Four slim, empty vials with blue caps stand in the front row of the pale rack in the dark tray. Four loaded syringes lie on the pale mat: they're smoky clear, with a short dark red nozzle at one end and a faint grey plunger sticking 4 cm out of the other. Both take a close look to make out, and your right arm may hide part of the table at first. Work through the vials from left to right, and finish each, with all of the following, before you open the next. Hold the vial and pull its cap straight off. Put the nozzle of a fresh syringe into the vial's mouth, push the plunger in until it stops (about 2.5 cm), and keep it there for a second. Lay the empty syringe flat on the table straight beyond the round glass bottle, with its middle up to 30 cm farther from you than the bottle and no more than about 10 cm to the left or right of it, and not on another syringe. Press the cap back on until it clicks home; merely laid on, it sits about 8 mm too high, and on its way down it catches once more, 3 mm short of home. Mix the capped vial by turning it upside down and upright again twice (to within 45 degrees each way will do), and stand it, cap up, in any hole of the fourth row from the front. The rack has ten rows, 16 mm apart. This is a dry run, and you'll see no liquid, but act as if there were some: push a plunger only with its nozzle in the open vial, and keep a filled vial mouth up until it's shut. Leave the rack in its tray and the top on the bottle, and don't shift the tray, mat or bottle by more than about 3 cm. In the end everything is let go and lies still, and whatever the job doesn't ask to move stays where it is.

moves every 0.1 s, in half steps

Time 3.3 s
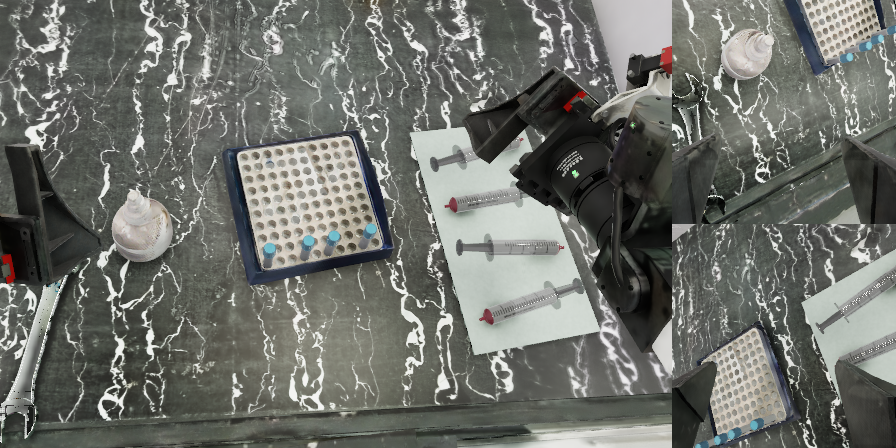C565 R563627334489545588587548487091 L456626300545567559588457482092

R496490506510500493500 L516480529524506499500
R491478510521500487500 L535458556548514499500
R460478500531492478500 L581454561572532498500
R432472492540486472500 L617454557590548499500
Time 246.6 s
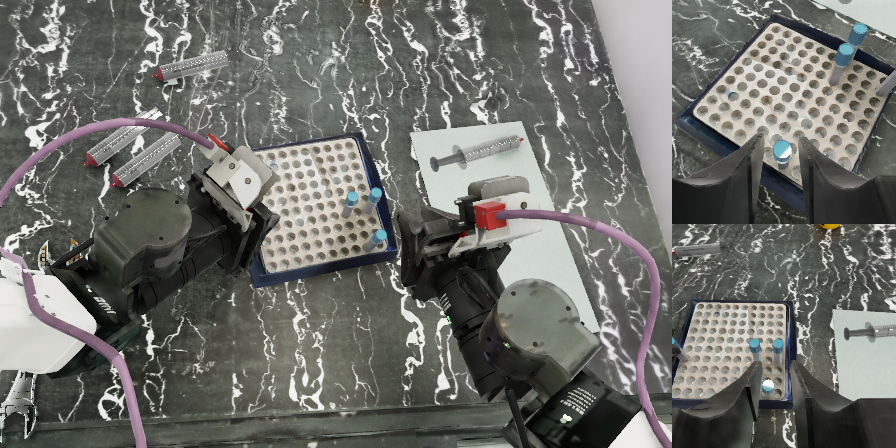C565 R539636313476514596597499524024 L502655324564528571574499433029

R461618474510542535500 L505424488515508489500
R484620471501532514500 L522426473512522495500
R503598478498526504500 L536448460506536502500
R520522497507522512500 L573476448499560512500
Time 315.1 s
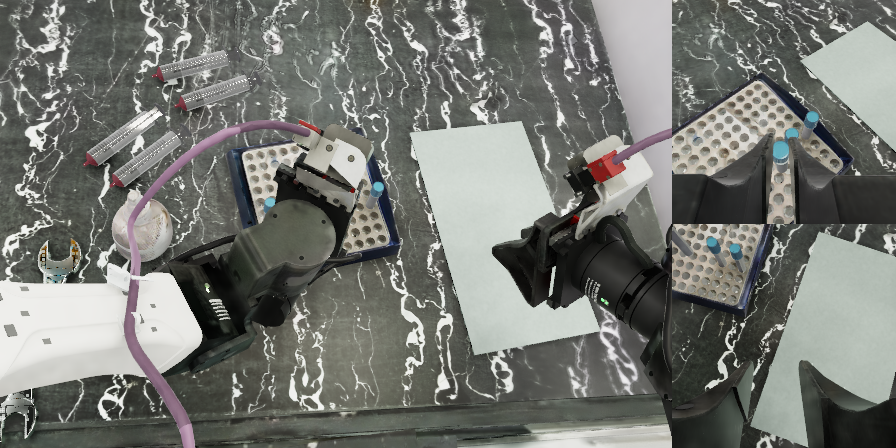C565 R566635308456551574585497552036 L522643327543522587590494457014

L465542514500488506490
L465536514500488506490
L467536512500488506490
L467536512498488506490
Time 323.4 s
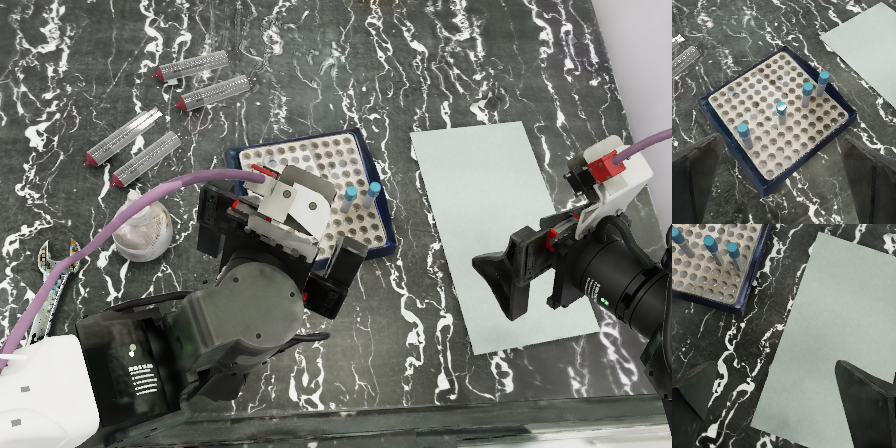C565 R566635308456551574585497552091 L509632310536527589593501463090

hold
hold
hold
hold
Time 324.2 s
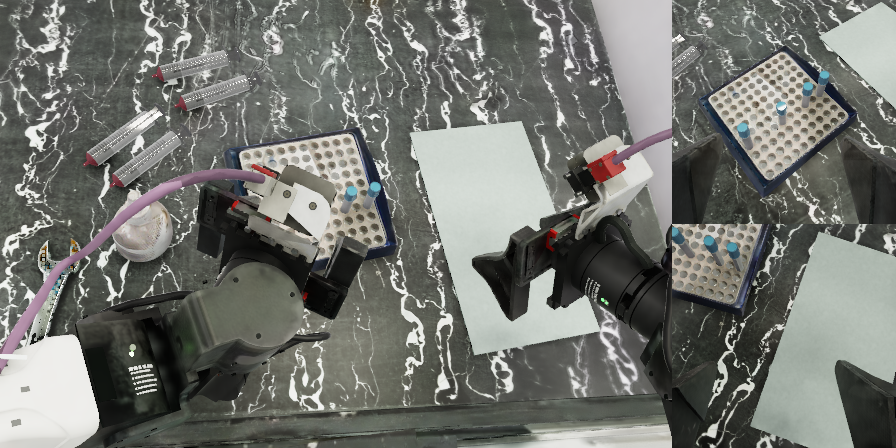C565 R566635308456551574585497552091 L509632310536527589593501463090

done
